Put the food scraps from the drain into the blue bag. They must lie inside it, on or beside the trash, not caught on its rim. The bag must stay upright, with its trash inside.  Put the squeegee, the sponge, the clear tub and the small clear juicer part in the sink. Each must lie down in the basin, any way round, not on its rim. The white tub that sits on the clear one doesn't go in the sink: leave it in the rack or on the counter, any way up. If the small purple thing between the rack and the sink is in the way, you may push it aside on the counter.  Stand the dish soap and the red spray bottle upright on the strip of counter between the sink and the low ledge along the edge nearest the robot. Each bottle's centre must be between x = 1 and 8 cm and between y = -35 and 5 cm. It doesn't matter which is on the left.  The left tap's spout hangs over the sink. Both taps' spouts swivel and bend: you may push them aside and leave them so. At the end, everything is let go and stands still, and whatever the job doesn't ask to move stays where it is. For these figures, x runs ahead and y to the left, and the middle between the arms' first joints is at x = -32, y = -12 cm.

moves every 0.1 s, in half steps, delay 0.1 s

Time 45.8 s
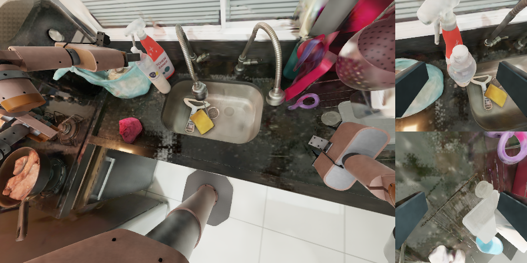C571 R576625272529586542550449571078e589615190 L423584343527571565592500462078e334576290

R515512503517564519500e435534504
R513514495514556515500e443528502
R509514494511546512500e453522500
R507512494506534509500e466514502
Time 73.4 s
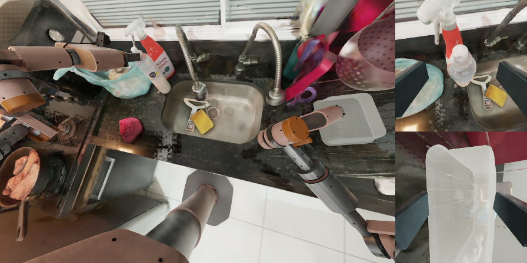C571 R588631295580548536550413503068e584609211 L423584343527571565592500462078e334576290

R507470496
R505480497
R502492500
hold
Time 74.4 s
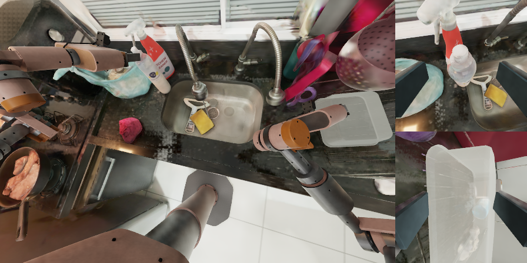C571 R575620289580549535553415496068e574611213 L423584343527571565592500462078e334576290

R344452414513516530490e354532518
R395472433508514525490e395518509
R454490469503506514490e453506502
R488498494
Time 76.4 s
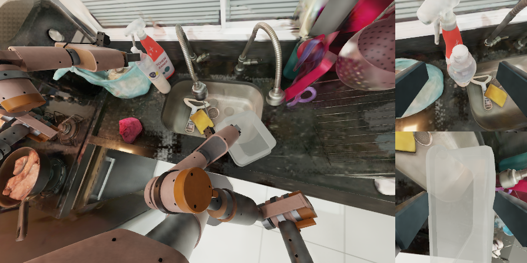C571 R502617280541577549568438540068e528614220 L423584343527571565592500462078e334576290

R466554577503496495490e501490512
R464570586503494495490e501490514
R464584588503496495490e503488516
R472596586503498497490e502486518
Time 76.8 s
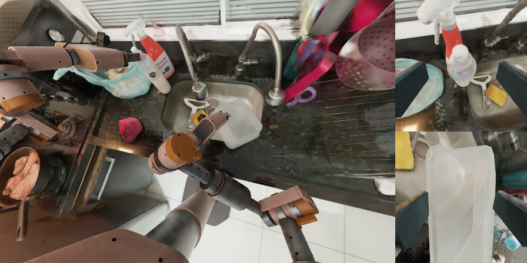C571 R495630297541574553566436540068e529612222 L423584343527571565592500462078e334576290

R479604582e503488516
R492606574500500502490e503488516
R502602563501502504490e503488514
R512592553503504503490e503490514
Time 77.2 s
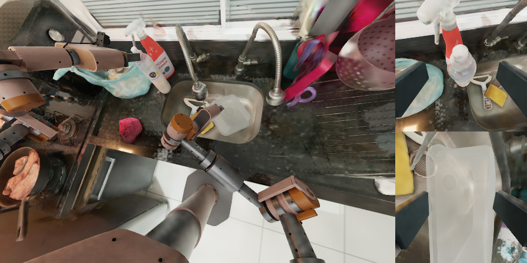C571 R492651312539574554567437539068e529609225 L423584343527571565592500462078e334576290

R516576544502504502490e503490512
R515556531500504502490e500492510
R512534518e499494506
R506512507e500498502
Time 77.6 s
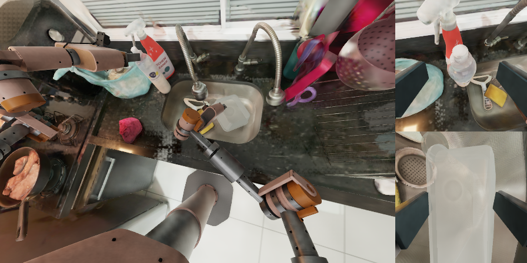C571 R495664319540575554569437536068e530608227 L423584343527571565592500462078e334576290

hold
hold
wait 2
R500512500
R500524500
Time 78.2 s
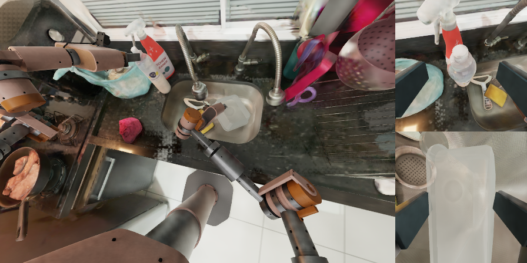C571 R495664320539574554569437536068e529608227 L423584343527571565592500462078e334576290

R500522500
R500512498500500500514e489510486
R500504498500500500510e491510488
R500504498500500500505
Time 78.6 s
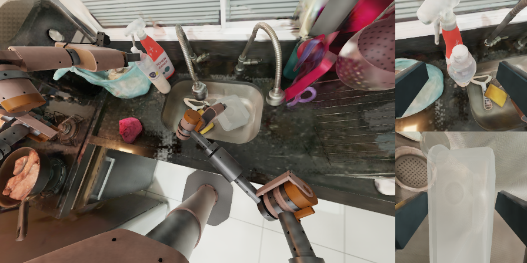C571 R495667319539574554569437536078e528609226 L423584343527571565592500462078e334576290

hold
hold
hold
R497490495
R492480490
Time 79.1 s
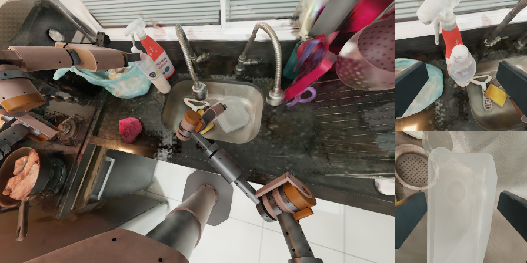C571 R495666319539574555569437536078e528609225 L423584343527571565592500462078e334576290

R489474488
R489474488
R494484493
R494484491
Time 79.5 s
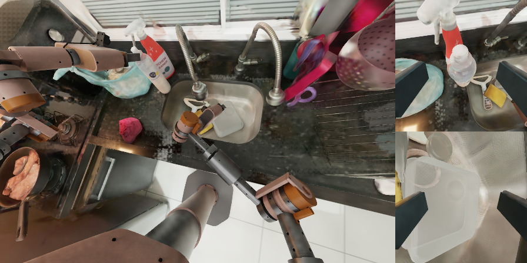C571 R493662317539574555569437536078e528610225 L423584343527571565592500462078e334576290

R492478490e492506492
R489474488e490504492
R489476486
R492484492
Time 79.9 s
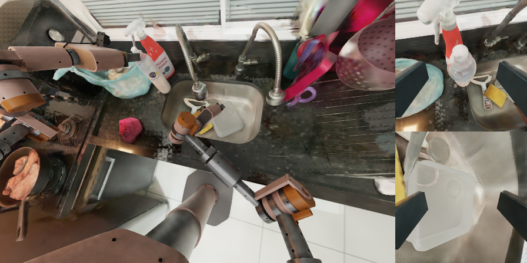C571 R492657315540574555569437536078e527610225 L423584343527571565592500462078e334576290

R498482498
R500474500
R500470500
R498470500
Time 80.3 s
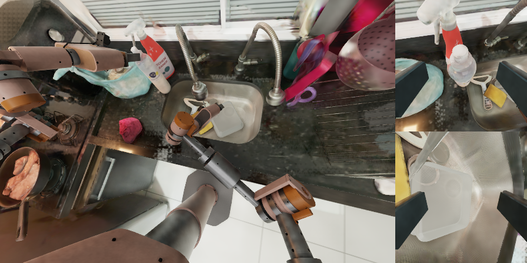C571 R491653314540574555569437536078e527609225 L423584343527571565592500462078e334576290

R500480500
R500492502
hold
hold
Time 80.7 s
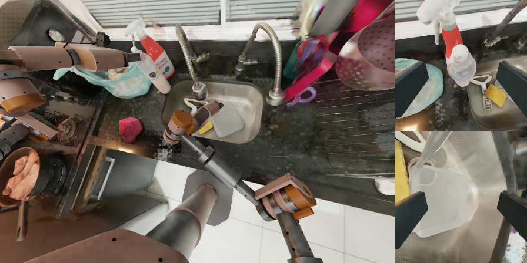C571 R491650314539574555569437536078e529609225 L423584343527571565592500462078e334576290

hold
R505504495495498505500e508504498
R518516482485492514500e534516488
R538524469477486526500e568530475
R558516458475480536500e599540457
R578492456481472541500e618542441
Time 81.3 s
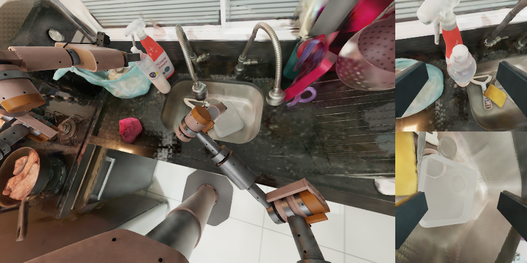C571 R496653309521586547572455552078e540613220 L423584343527571565592500462078e334576290

R594462454492468539500e627538429
R604436452503470532500e624528423
R598424453512472524500e610518424
R582430461515476513500e586508436
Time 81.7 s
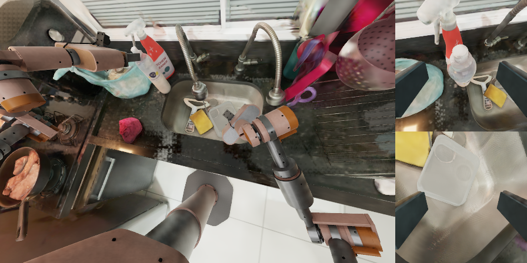C571 R515643299489588546565471570078e561619208 L423584343527571565592500462078e334576290

R554454474512486506500e554504457
R524480487505496503500e522502481
R505496497
hold
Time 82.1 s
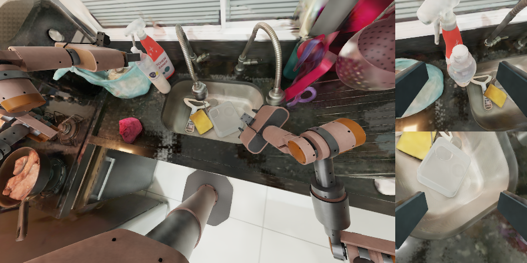C571 R522637295484585550562469572078e571620200 L423584343527571565592500462078e334576290

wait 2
R517508492503494503500e522504470
R555518471512482510500e566508409
R590516453521478512500e598502359
R586508454518486508500e585494376
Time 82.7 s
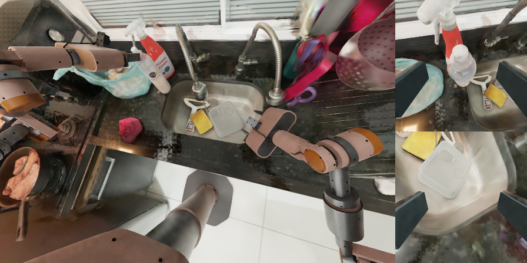C571 R530638291473579555554466577078e578621191 L423584343527571565592500462078e334576290

R546500475509496504500e542492439
R513500493
hold
hold
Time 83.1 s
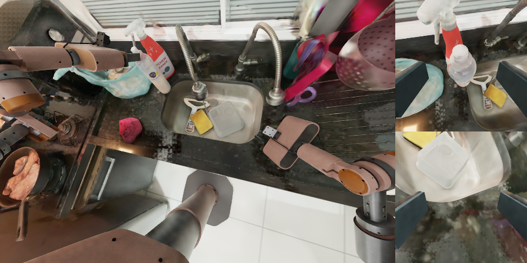C571 R536639288471577557553463576078e586620179 L423584343527571565592500462078e334576290

hold
L504508509498500500495
L506518517500500500495
L507520521e512526491
L506520519e518532488
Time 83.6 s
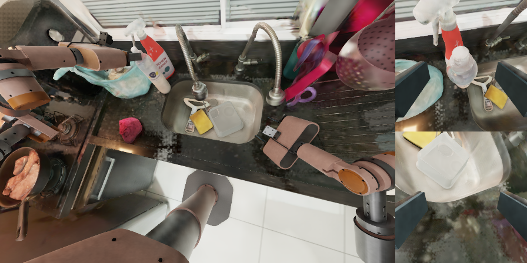C571 R536639288471577557553463576078e586620179 L424586346527571565592501461074e335578289

L507514511
L505516513498500498494
L506518517500500500494
L506518517e515520493
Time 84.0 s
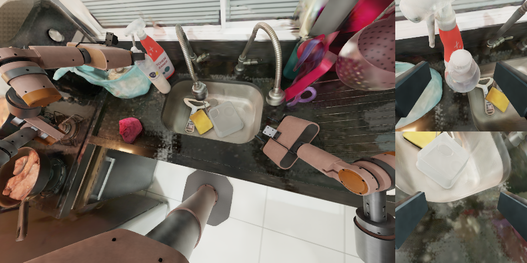C571 R536639288471577557553463576078e586620179 L425590349527571565592500462070e337582288

L507516515e516522490
L507516513
L502508508498500498460
L500502502500500500460
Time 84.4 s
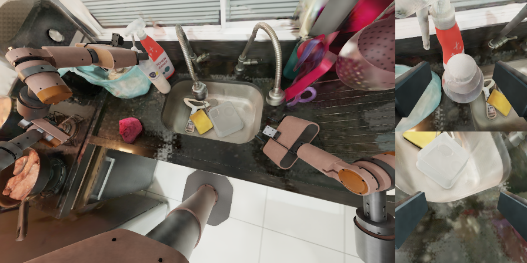C571 R536639288471577557553463576078e586620179 L426592352527571565592500462051e339584287

L500500502500500500471
L500500500500500500479
L500500500500500500479
L500500500500500500479
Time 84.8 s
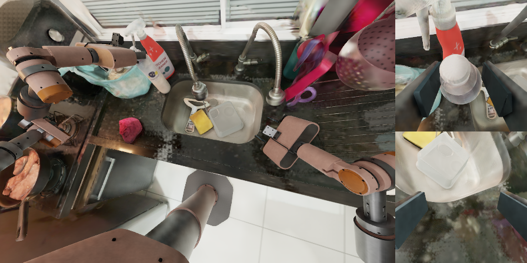C571 R536639288471577557553463576078e586620179 L426592352527571565592500462044e339584287

L500488500
L500476500
L500470500
L500466502
L502466502e516490507
